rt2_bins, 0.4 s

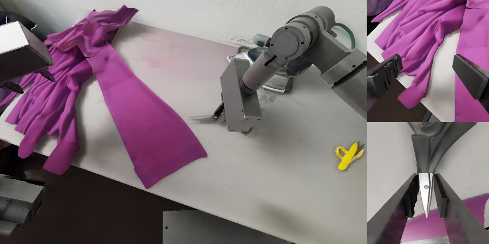R 478 54 30, 0 21 -98, -100 -1 0, 19. L 513 523 175, 31 14 -94, 43 -90 0, 68. Camera 239 182 551, 39 -3 -92, -3 -100 2

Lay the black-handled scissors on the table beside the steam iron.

0 128 128 123 128 128 129 168 128 128 128 128 128 128 75
